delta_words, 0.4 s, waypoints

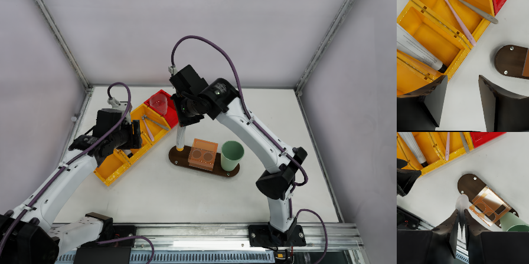R -39 578 425, -38 79 48, 88 15 45, 11. L -226 694 422, 13 70 70, 99 -11 -7, 51. Camera 862, 2 83 55, 100 -3 0

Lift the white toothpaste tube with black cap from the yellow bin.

R right 45 up 11 away 12 tipaway 6 tipright 7 close 11 L left 20 down 16 away 16 tipnear 8 ccw 24 tipleft 6 close 1
